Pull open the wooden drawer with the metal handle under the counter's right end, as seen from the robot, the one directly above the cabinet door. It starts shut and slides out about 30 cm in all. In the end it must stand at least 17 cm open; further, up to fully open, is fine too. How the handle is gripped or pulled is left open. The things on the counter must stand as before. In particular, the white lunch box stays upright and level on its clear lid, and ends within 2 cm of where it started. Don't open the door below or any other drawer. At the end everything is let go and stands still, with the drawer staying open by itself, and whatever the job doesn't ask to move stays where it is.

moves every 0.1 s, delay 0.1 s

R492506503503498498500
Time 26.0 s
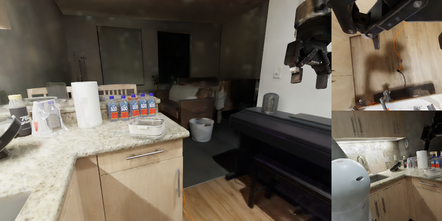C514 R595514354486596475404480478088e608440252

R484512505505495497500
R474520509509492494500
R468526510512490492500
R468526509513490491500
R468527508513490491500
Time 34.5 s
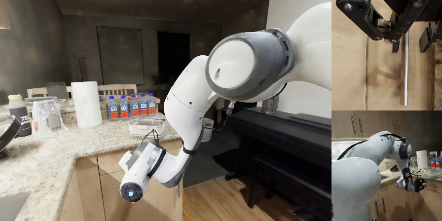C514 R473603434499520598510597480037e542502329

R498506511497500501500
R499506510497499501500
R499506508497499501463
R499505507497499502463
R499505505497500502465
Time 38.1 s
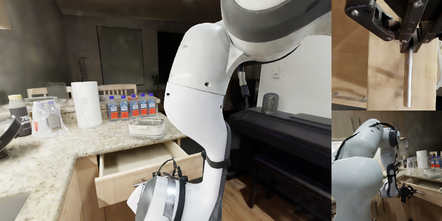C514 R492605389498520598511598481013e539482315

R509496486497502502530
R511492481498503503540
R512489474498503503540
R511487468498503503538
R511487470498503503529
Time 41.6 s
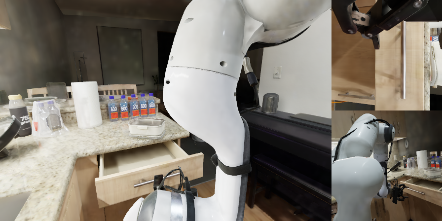C514 R495601370498523597509597478088e539474308

R498501501
hold
hold
hold
hold
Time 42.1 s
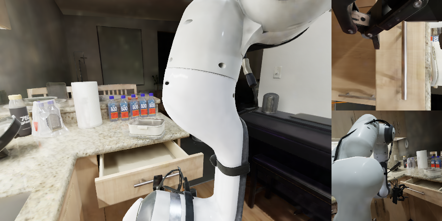C514 R494601370499523597509597477088e539475308

hold
hold
hold
hold
hold
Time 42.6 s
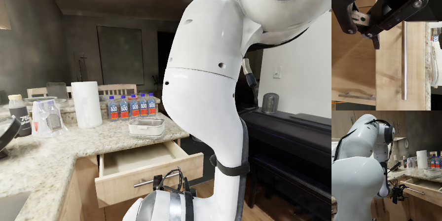C514 R494601370499523597509597477088e539475308

hold
hold
hold
hold
hold
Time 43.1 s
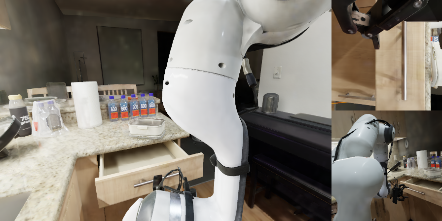C514 R494601370498523597509597477088e539475308

done
